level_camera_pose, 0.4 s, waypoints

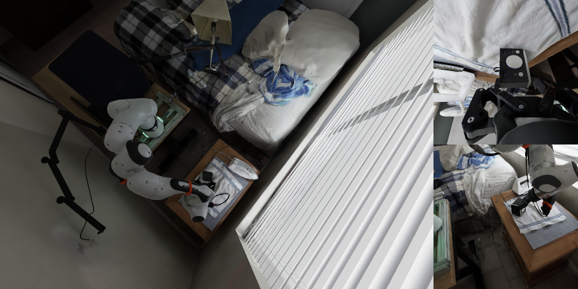R -82 1256 56, 6 72 69, -99 -2 11, 87. Camera 1624, 0 97 24, 100 0 0
R480814264506572569401498511087

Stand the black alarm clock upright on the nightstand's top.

R481820266508572569401499513087
